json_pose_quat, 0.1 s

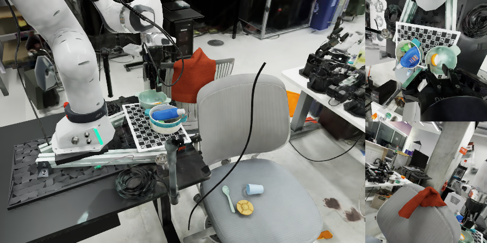R 265 103 282, -7 -26 -96, -25 94 -23, 45. Camera 46 -797 849, 27 73 -63, 94 -35 0
{"arm": {"position": [0.265, 0.103, 0.282], "rotation": [0.052, 0.119, -0.984, 0.124], "gripper": 0.045}}

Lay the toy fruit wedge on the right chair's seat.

{"arm": {"position": [0.260, 0.098, 0.232], "rotation": [0.056, 0.106, -0.985, 0.122]}}
